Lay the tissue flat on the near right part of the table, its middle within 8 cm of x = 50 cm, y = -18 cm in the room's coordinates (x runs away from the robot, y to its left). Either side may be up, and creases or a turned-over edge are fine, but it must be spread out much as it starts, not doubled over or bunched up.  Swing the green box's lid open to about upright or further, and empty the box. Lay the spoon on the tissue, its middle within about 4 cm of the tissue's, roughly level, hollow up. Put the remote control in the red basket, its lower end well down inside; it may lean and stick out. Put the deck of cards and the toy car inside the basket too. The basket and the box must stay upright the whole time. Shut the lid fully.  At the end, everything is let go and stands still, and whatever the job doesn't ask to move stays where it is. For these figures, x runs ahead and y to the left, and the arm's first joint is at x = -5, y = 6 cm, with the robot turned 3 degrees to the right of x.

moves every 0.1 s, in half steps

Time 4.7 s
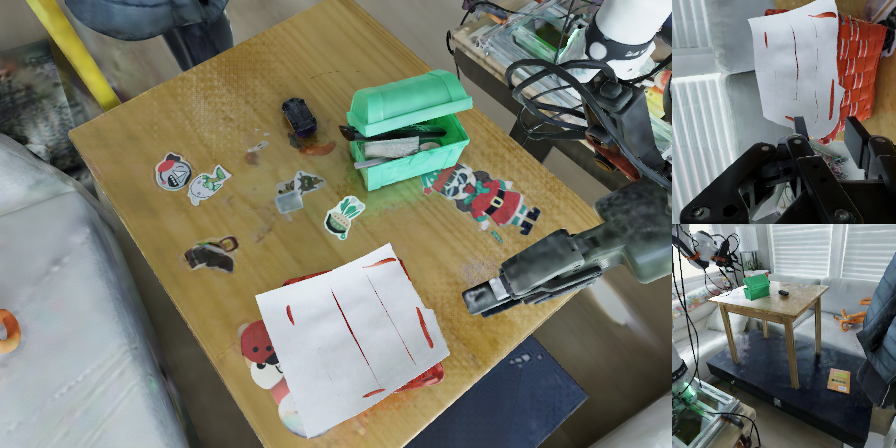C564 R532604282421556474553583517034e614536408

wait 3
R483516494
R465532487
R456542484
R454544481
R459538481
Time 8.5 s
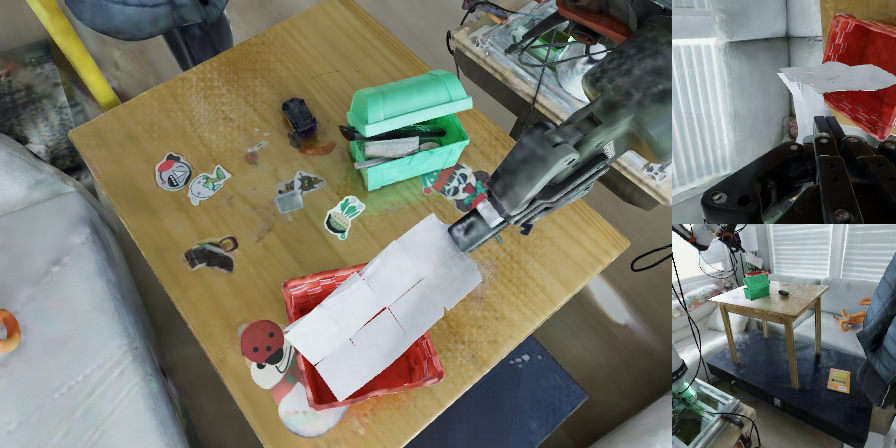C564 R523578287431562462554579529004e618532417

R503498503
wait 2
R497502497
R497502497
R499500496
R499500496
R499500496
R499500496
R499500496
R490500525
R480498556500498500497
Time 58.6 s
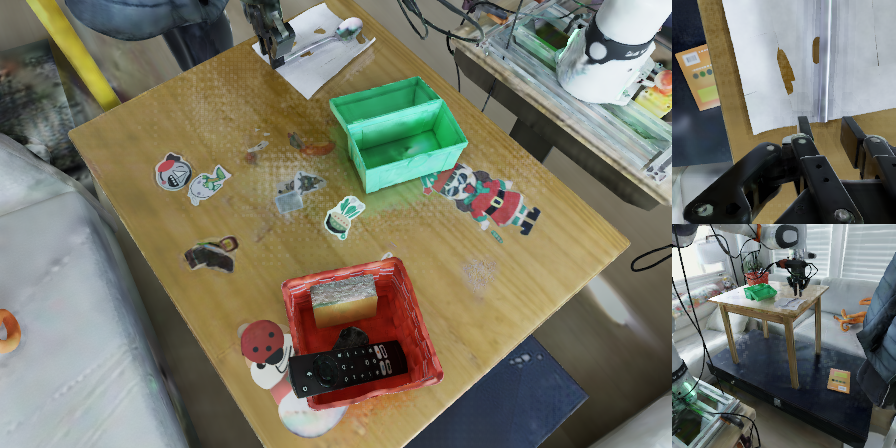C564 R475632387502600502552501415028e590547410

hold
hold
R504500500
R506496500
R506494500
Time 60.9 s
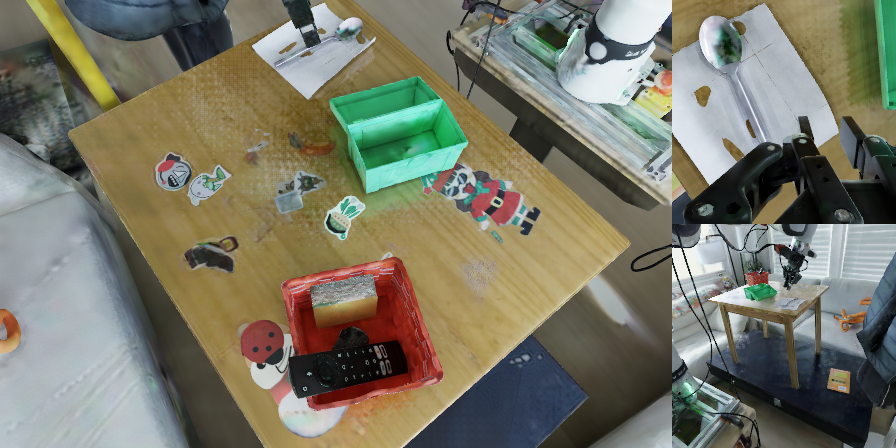C564 R493620384534591478513473405028e587548415

R570496476483566430500
R572490476482564428500
R576486474480564428500
R583484476477564427500
R589482476477566427500
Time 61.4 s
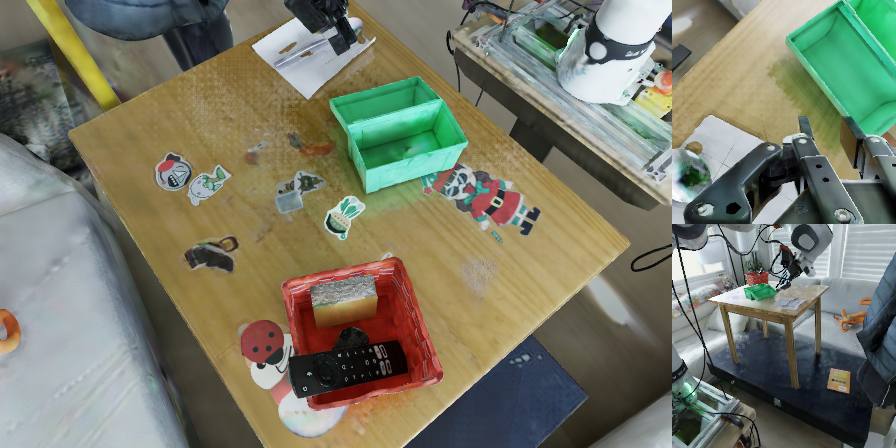C564 R505621381553567449462465414028e584549420

R595476475477566425500
R602468475475566426500
R604464476475568426500
R606462476475568426500
R601464478476568428500
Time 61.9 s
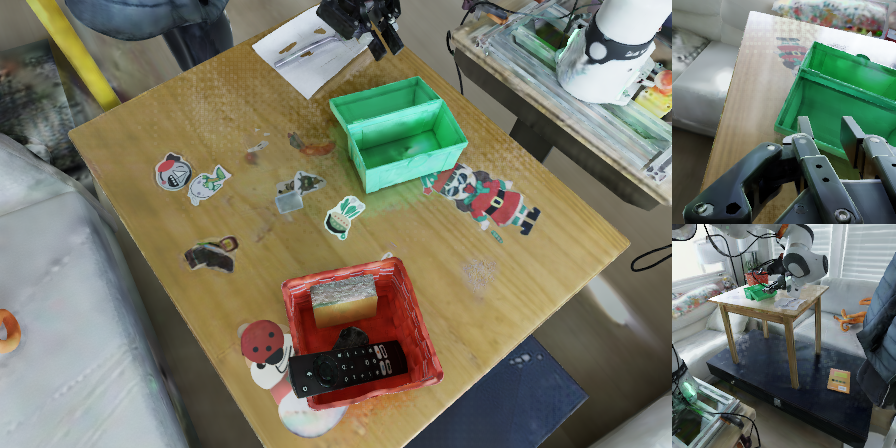C564 R520619376549534420420481443028e591542426

R597466479476566430500
R572470486483548449500
R547474493490530467500
R522476496496516484500
R505478496501508491500
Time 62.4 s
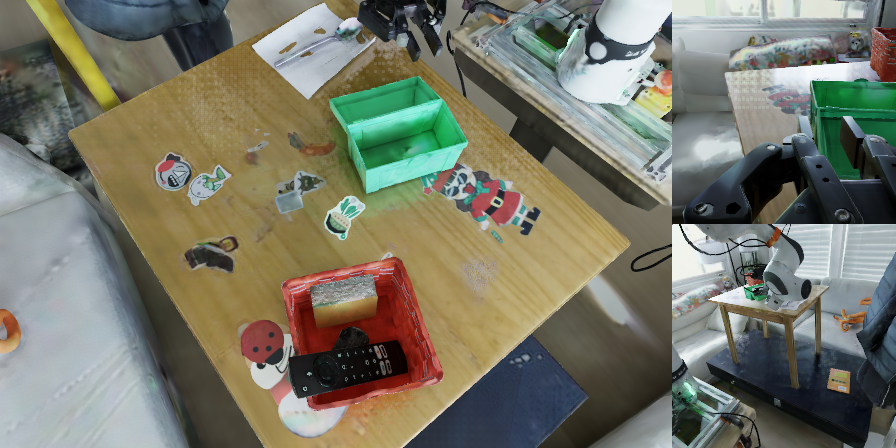C564 R531617375535516408407497464028e602535432

R497482497502506493500
R497488497
R497494497
hold
hold
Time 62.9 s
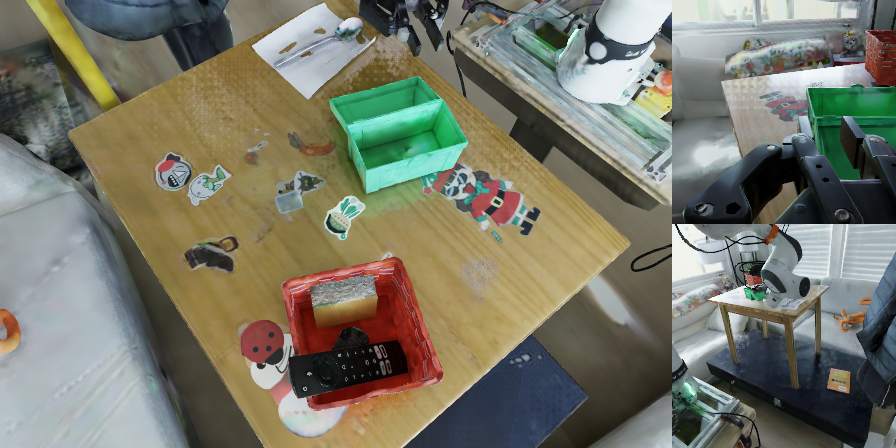C564 R531615374533516407406500467028e604534433

hold
hold
R497502503
R497502503
R499502503
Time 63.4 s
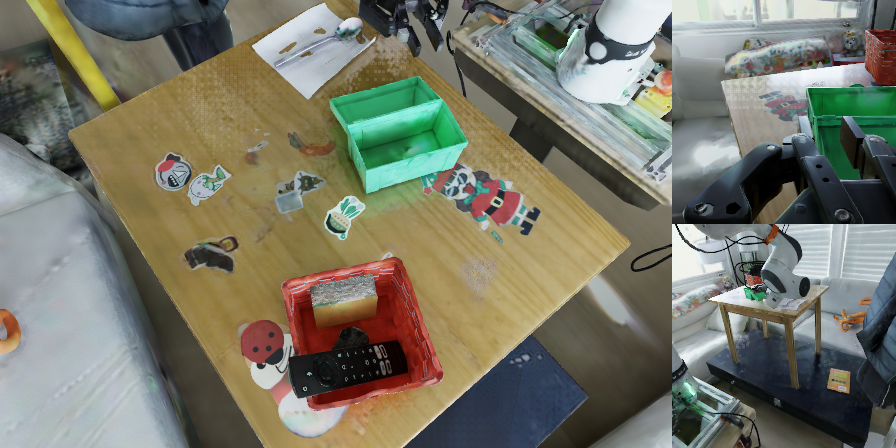C564 R531615374533516407406500467028e604534433

hold
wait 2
R505520485505498502500
R509538473510500503500
R514548467510500505500
R515550467508498504500
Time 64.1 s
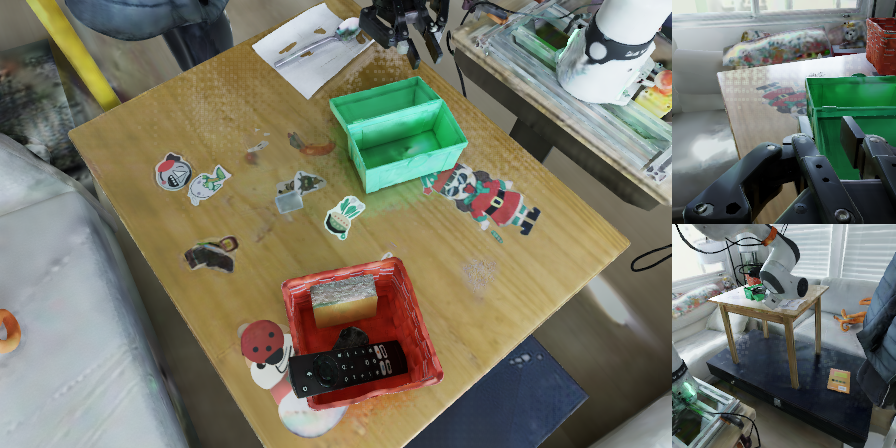C564 R531619371532519407406501467028e604534432

R515546471506498504500
R512544474
R506532483
R504522488
R502512493
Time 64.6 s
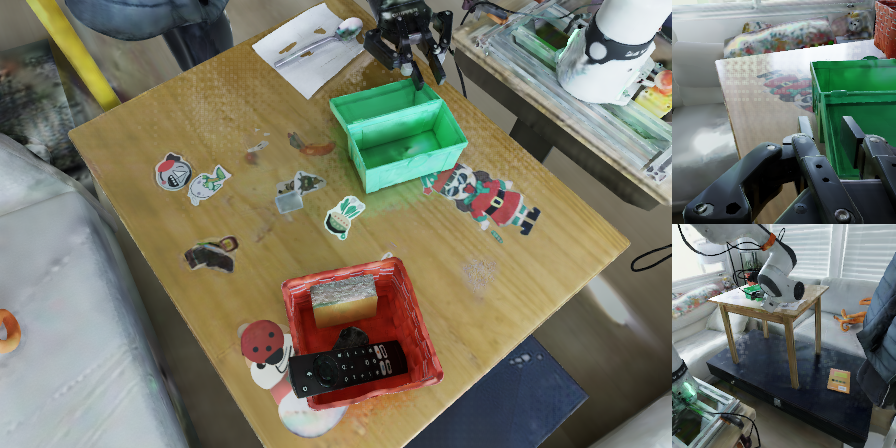C564 R533625368533521408406502467028e603534431

R500506496
R500504496498500505472
R502504495499500503472
R501504497499500503475
R503504501500500500484
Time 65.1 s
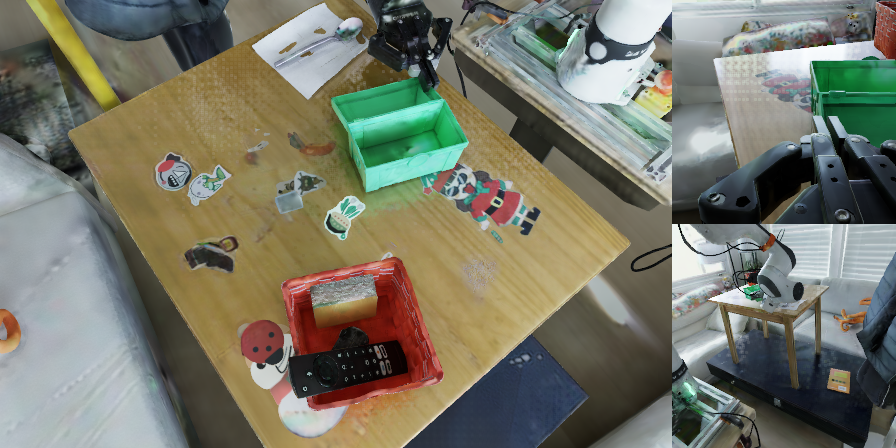C564 R533625367533521408406500467007e603535430

R501502502500500500493
hold
hold
hold
hold
R501496504515500505496
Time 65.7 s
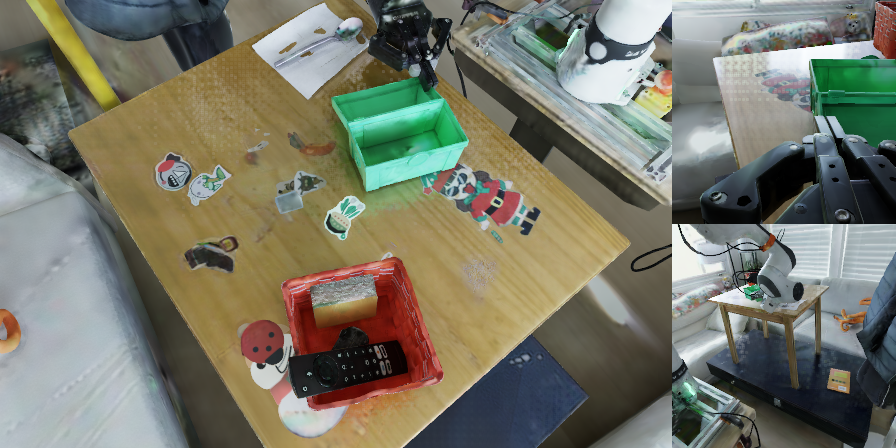C564 R533625367532521408406500467004e604534431

R500490504531500510496
R500484506546500515496
R502476506555500516496
R504472505556502518496
R508472504556502518496
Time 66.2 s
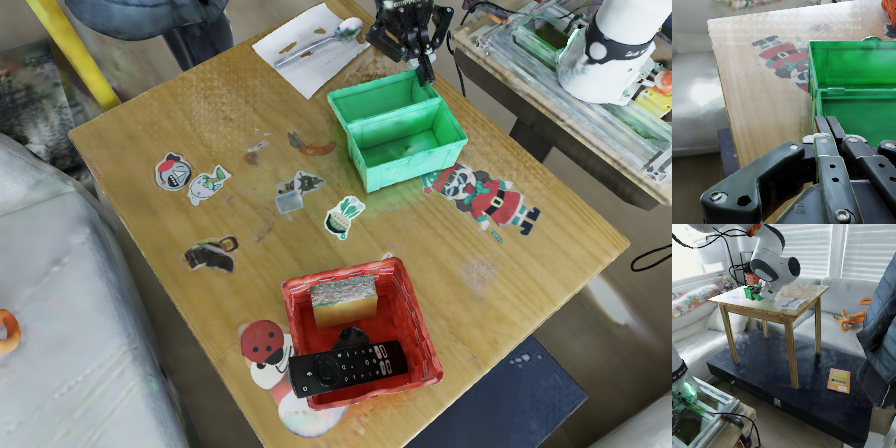C564 R532624368530547417406499466004e613530434

R510472503555504516496
R511470502555504516496
R511470500553504517496
R511472500554502519496
R511472500554502519496
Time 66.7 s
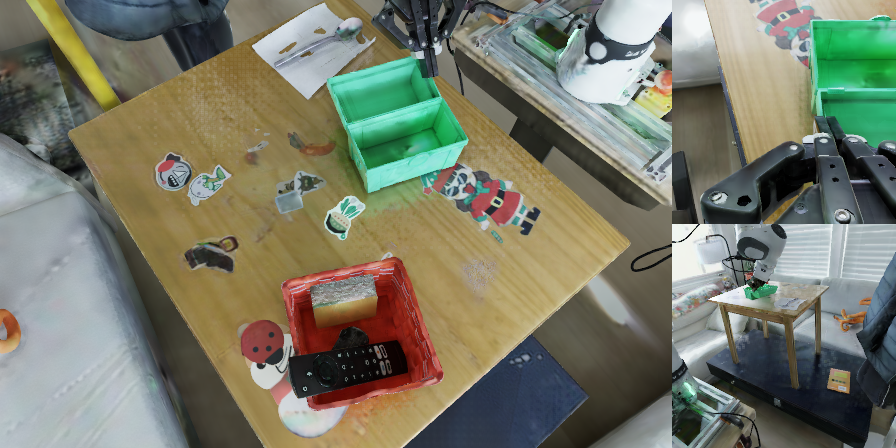C564 R532620368523575438406500465004e625528439

R510472498554504519496
R508472497554504519496
R505472496552504519496
R502472495552504519496
R500474496552504519496
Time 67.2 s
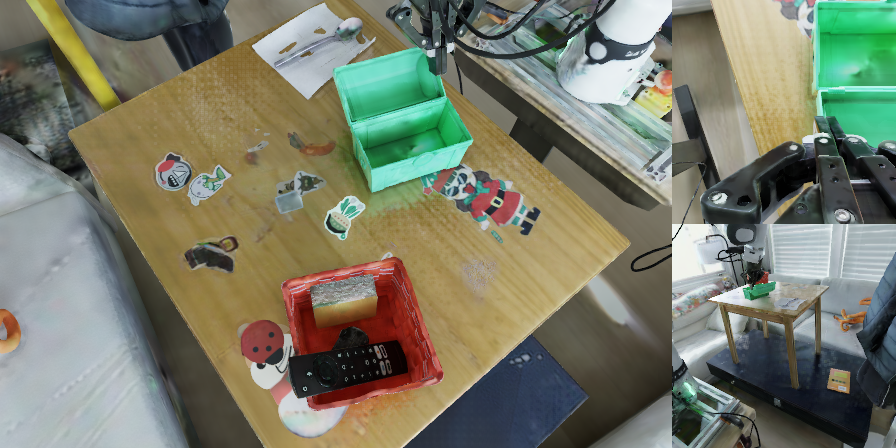C564 R534617367513593465406500465004e630527439

R498474494553504521496
R498474494554504520496
R500474494554504519496
R499474492554504519496
R497476491554504519496
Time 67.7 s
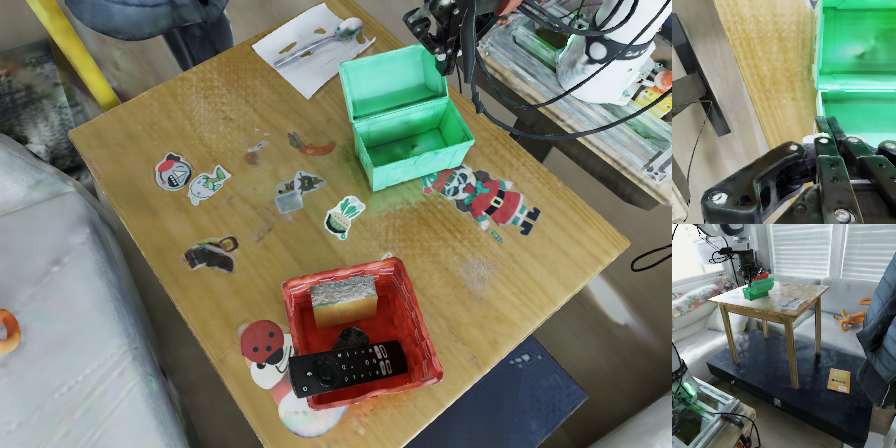C564 R535615365500600497406499465004e631527436

R494476489556504518496
R491478488556504518496
R491480488556504518496
R491480486554506519496
R491482486554506519496
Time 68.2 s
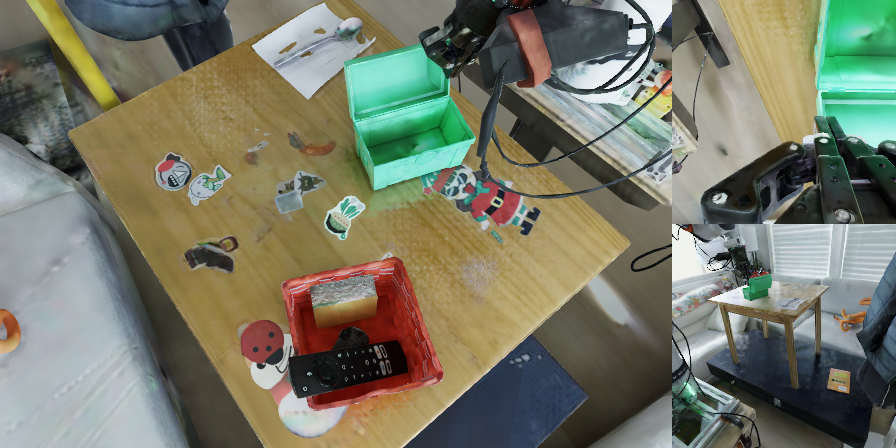C564 R536614363489595529406500465004e626528428

R491484486554506519496
R492484484554504520496
R491486482554504520496
R492486479554504520496
R492488477554506520496
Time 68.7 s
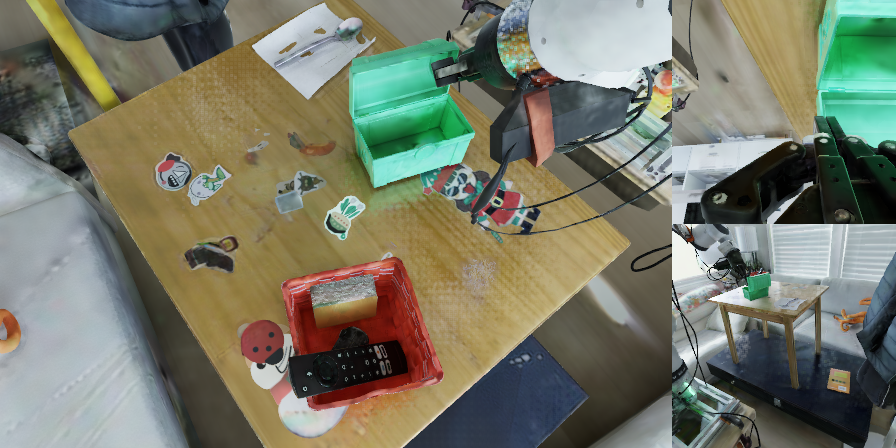C564 R537613362478578558407501464004e619532416

R494490477554506520496
R494490477553506521496
R493492475553504521496
R493492475551504522496
R494494472551504522497
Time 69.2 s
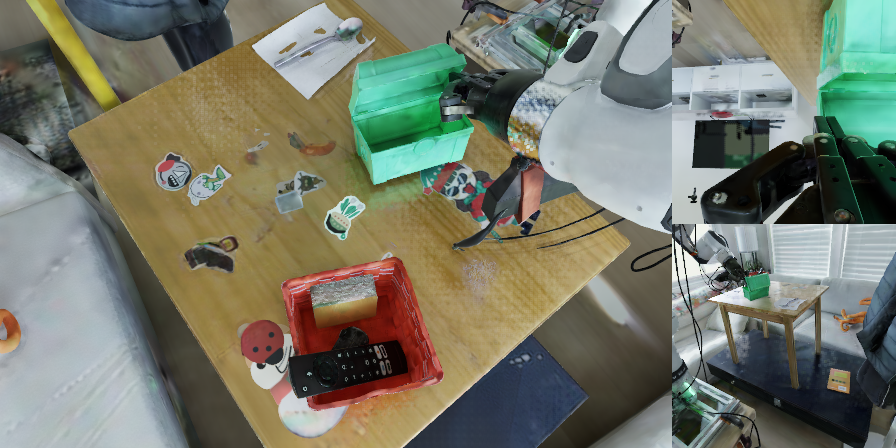C564 R538614360470551581406502465004e612540401

R494494472551504522497
R494496472551504522497
R493494475534504517497
R491492480519506512497
R490490484505506507497
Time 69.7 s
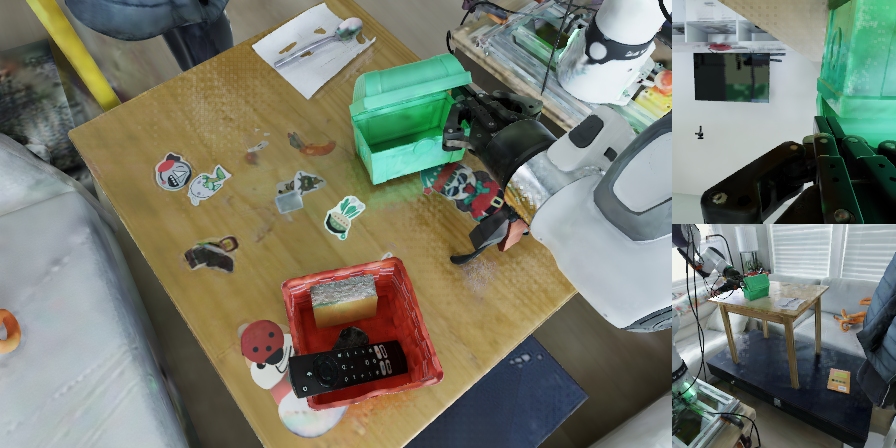C564 R539615358467526591406502465004e609549389

R489488487497504503496
R490488489495502504497
R492488490
R493490492
R494492496
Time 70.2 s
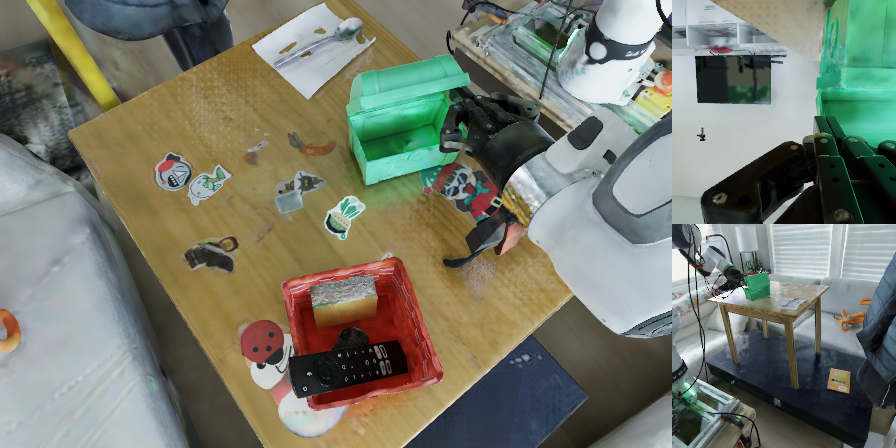C564 R537614356467527591406501466004e608550388

R497494499
R499496503
R500498504
R501498504
hold
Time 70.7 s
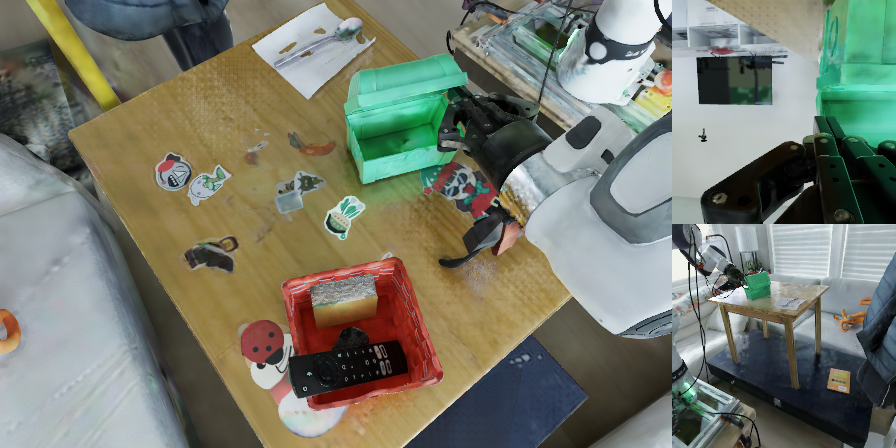C564 R537614356468527591406500467004e608551388

hold
hold
hold
hold
hold
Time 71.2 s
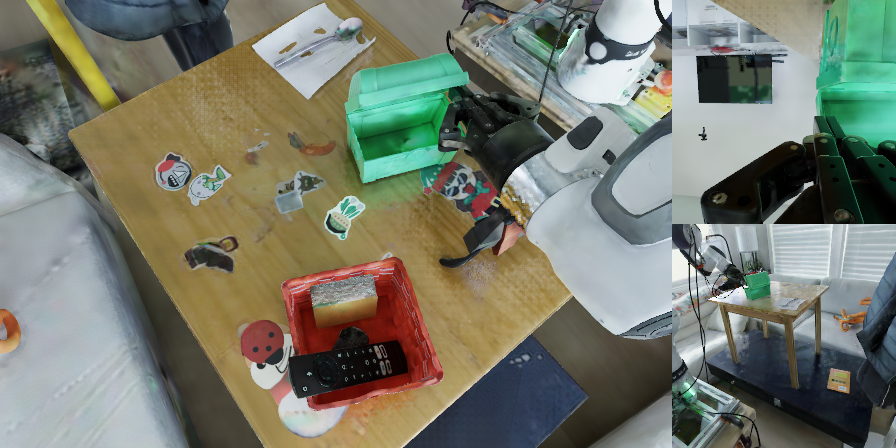C564 R537614356468526591406500467004e608551388

hold
R500500500500500500521
R500500500500500500521
R500500500500500500519
R500500500500500500510
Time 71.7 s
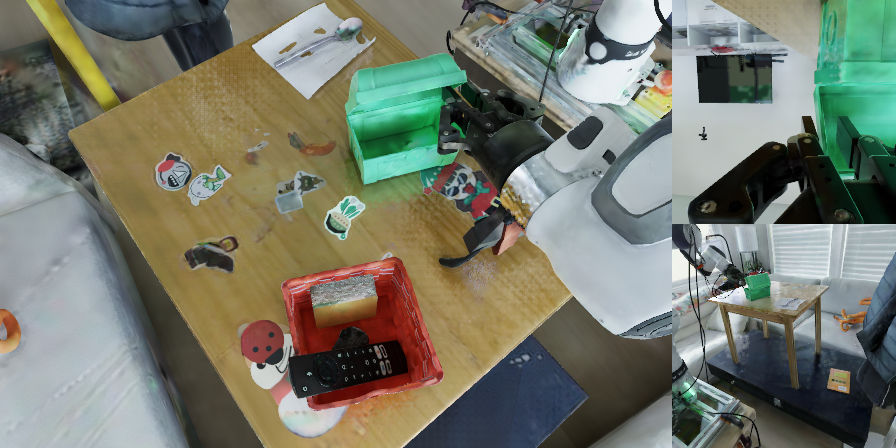C564 R537614356468526591406500467023e608551388

R508496480487500494500
R515494460475500490500
R523484436455500482500
R530476419440500477500
R518458434426500472500
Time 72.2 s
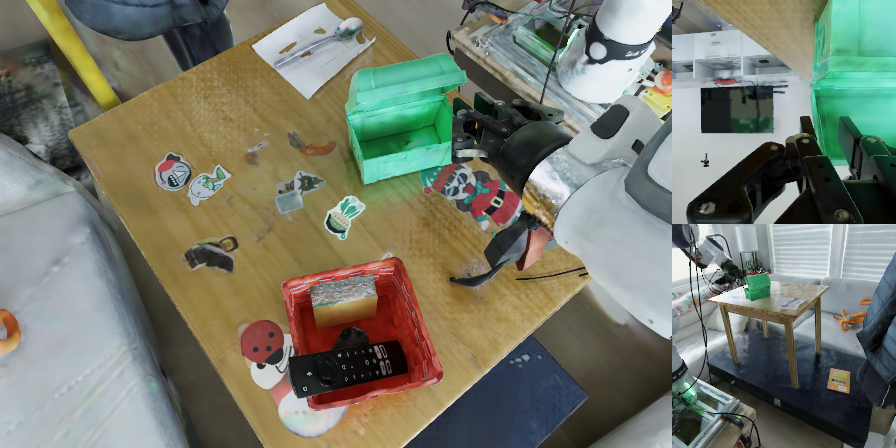C564 R540612348470544585406499467024e609548390

R506442453418498468500
R489430487412498464500
R479420512408496464500
R470430545419496470500
R467442572434494477500
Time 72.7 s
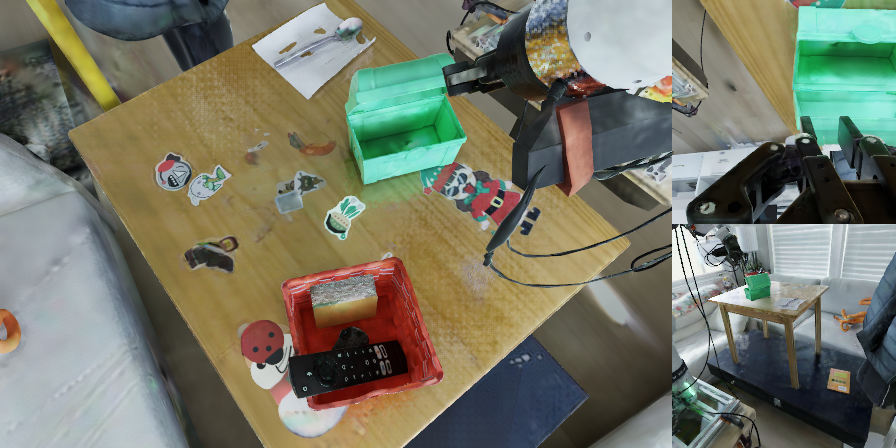C564 R536598346484585551405500469024e613536408

R462470599454494485500
R459498615466494489500
R459530615480494492500
R464552609492496496500
R480572567495496498500
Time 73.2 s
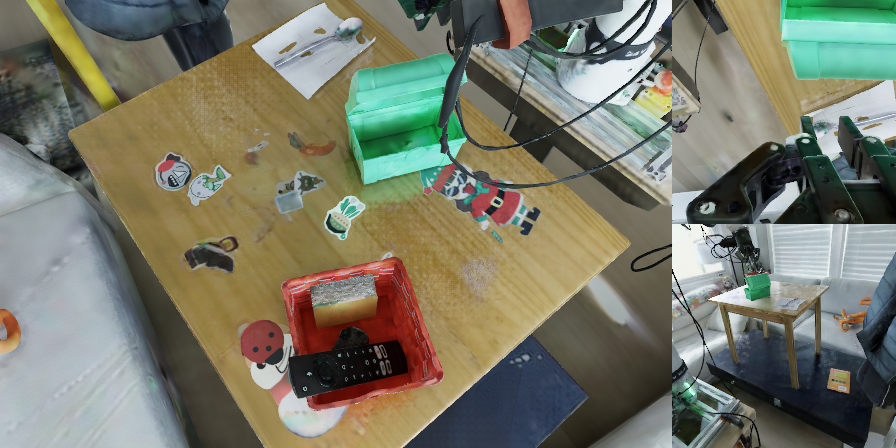C564 R526597366488592538405501469024e620530422

R494584525496494500500
R507564485496494500500
R515540460496494500500
R516518445
R516508432494500502500
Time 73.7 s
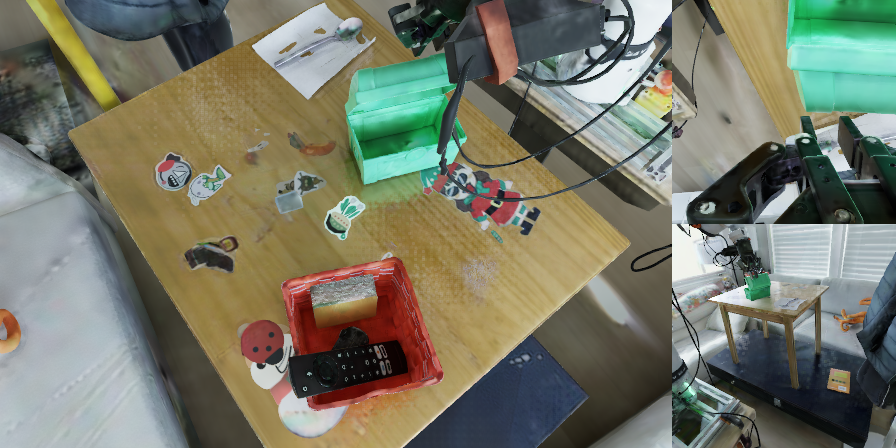C564 R528606365488592538406502466024e620530423

R514500429494500502500
R512496427
R518468434488502496511
R527440439480504492511
R554414455472504489528
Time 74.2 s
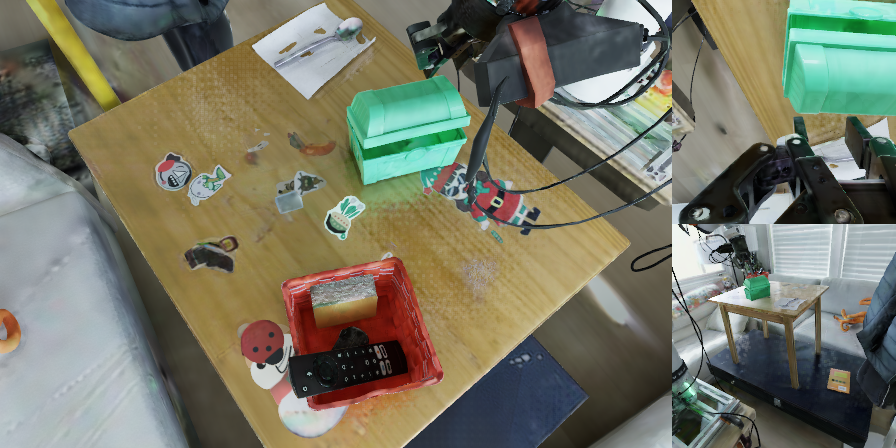C564 R531602354488594533406499466035e620530421

R576398468467502486519
R614408496467500486539
R642422520467498486531
R643446535472498489534
R635466542478496491526
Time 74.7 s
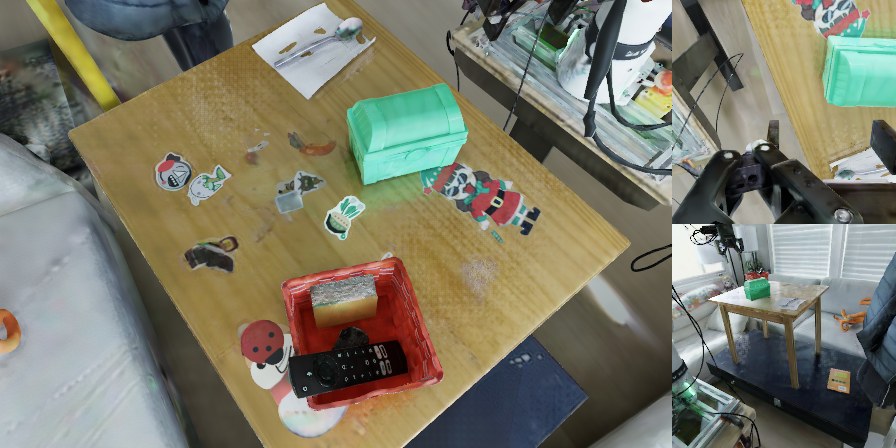C564 R550586352494599516405500468074e631528430

R594486536485496493518
R556500524490496495509
R526510514492498496500
R512514504494498496500
R506512498492498495500
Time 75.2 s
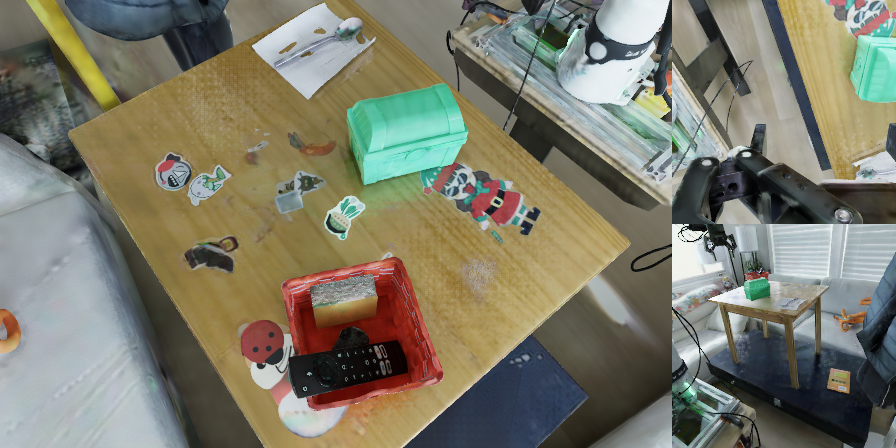C564 R559584356495599514405500468087e640527437

R504508494492498496500
R500504496492498496500
R499500498494498500500
hold
R504498500
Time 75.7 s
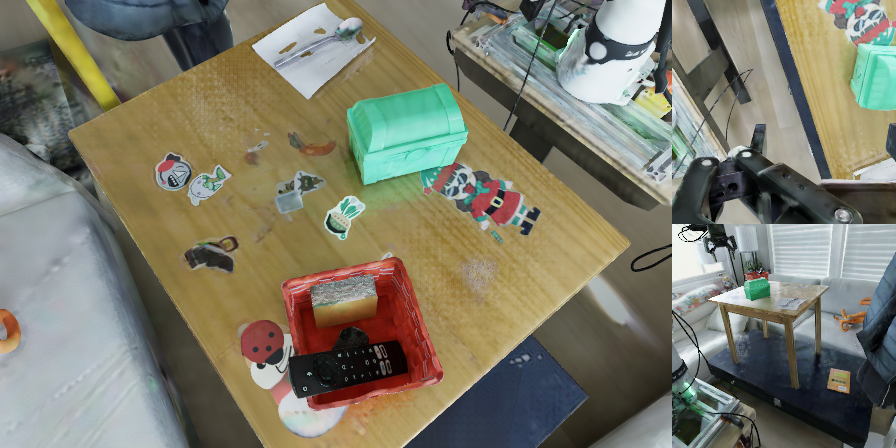C564 R559585356496599510406500467087e640527437

R504498500
hold
hold
hold
hold
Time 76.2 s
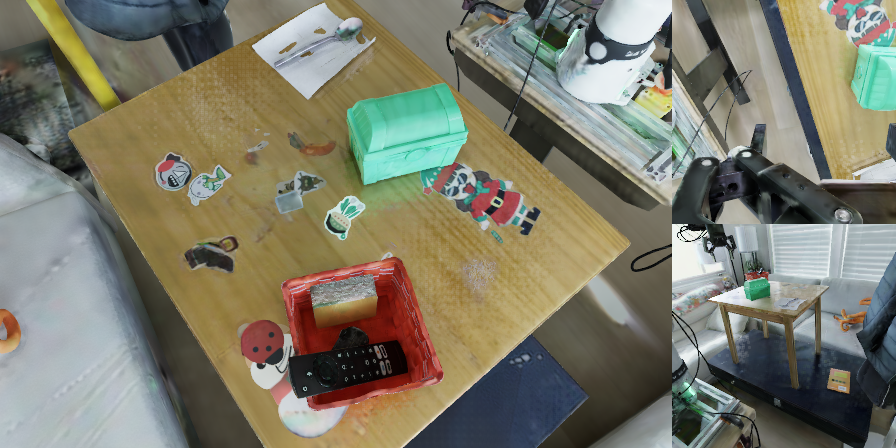C564 R559585356496599510406499466087e641527438

hold
hold
hold
hold
hold
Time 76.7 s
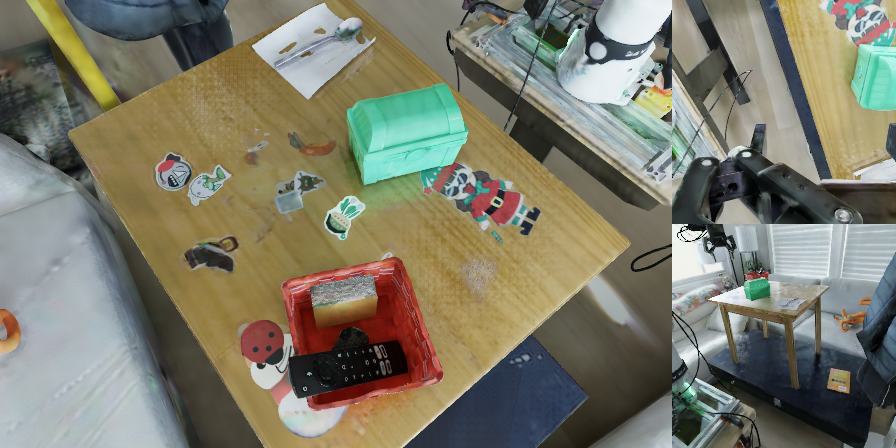C564 R559585356496599510406499466087e641527438

hold
hold
hold
hold
hold
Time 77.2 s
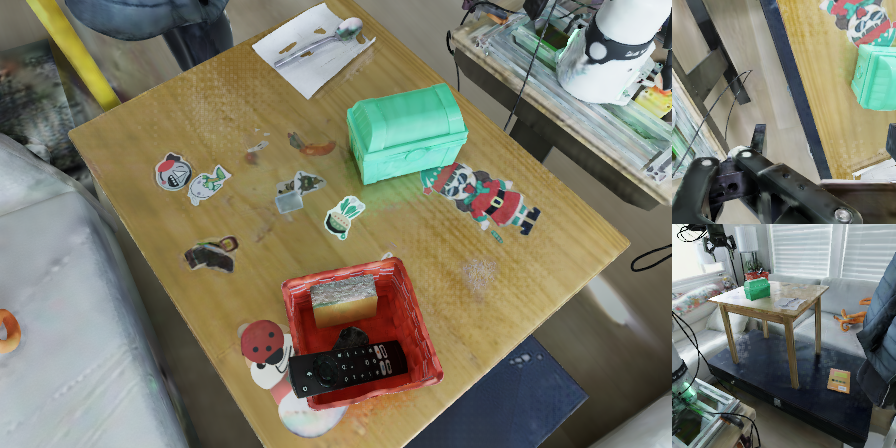C564 R559585356496599510406500466087e641527438

done
